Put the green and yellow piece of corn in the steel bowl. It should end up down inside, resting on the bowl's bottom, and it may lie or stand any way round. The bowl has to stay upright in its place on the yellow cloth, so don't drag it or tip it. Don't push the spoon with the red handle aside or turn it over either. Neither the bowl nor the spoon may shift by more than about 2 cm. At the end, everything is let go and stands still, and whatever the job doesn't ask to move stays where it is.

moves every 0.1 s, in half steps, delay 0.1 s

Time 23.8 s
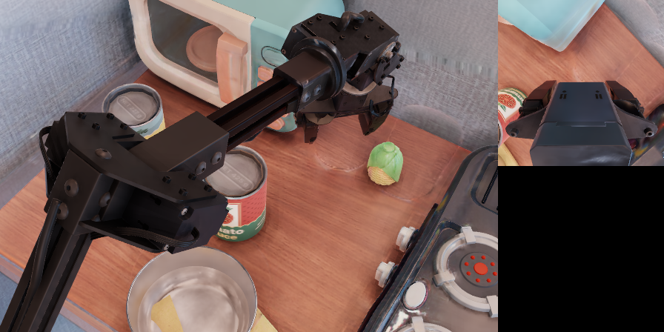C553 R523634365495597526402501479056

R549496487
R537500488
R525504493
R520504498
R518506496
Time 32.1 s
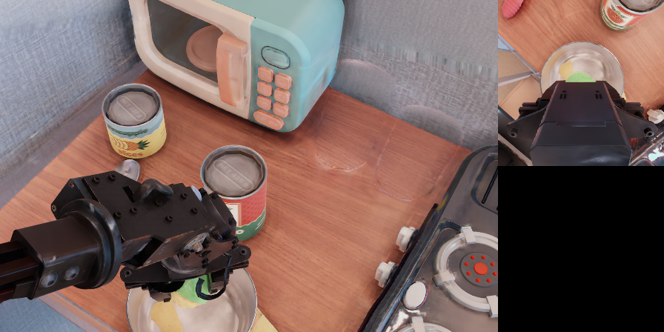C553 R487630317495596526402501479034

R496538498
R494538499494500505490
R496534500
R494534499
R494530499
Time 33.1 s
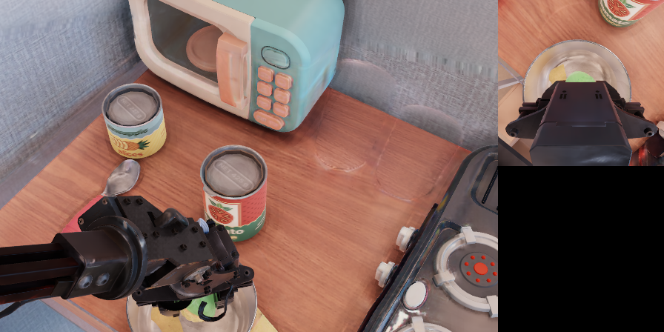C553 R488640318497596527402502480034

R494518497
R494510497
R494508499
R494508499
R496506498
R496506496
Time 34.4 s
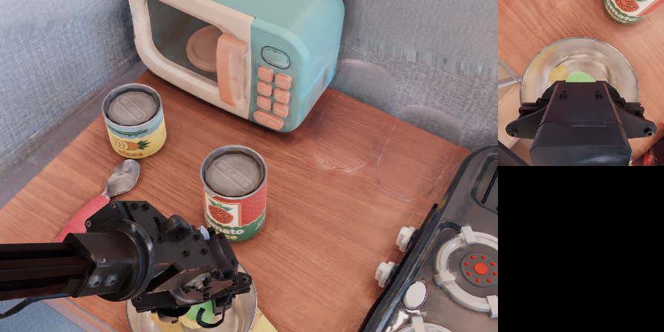C553 R487643318495597526402501479035

R500500500500500500514
hold
hold
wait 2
R500478500
R498456500
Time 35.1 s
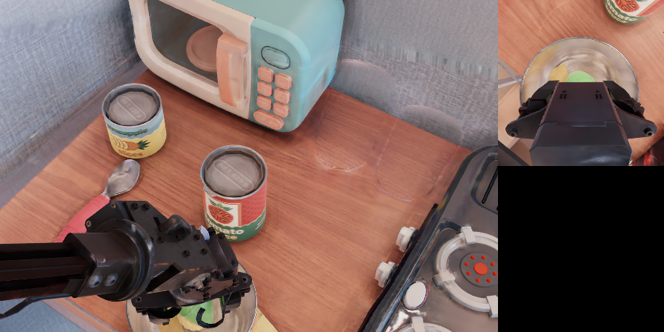C553 R487643318494597525402500479050

R502426502
R509404505504502496500
R509410507505500493500
R507424505505500493500
R504456504
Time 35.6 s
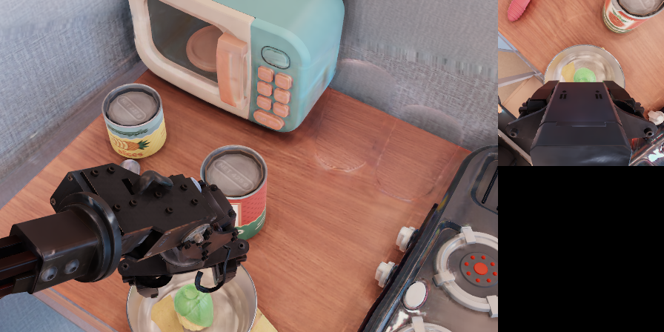C553 R486627317492597524403498478050

R504480504
R502492502
R504492502
R504492502
R502492500
R502494500
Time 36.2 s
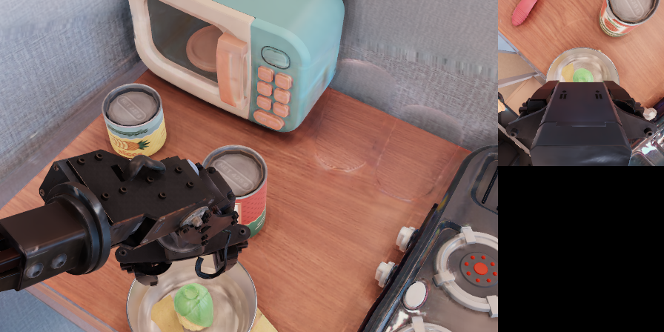C553 R487624318494597525402499478050

R502496500
hold
hold
hold
hold
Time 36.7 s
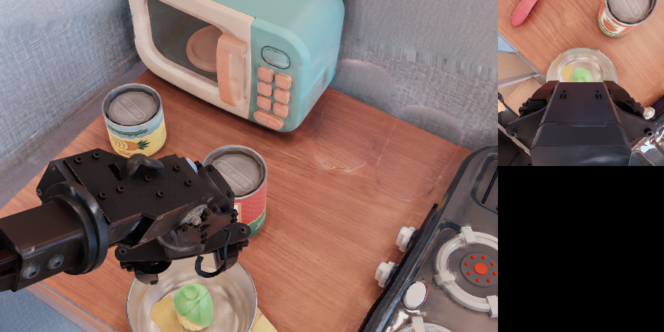C553 R487623318494596526402500478050

hold
hold
hold
hold
hold
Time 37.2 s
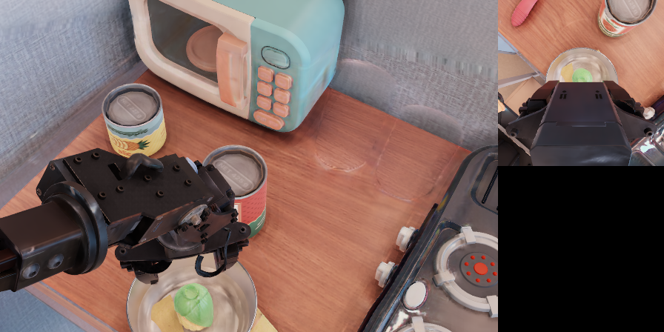C553 R487623318494596526402500478050

hold
hold
hold
hold
hold
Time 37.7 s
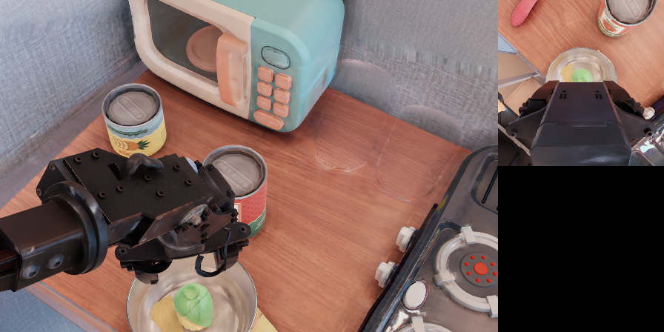C553 R487623318494596526402500478050

done
